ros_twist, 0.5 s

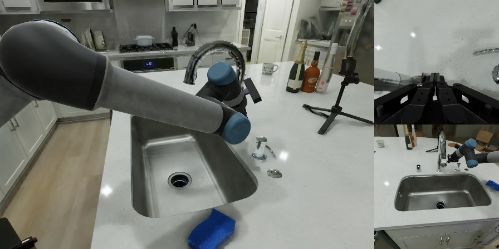R 914 -267 115, 65 -8 -75, -60 -66 -45, 1. Camera 201 -511 487, 70 52 -49, 59 -81 -2

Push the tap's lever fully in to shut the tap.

twist: {linear: {x: -0.013, y: -0.002, z: 0.013}, angular: {x: 0.00, y: -0.01, z: 0.00}}
gripper: {position: 0.000}
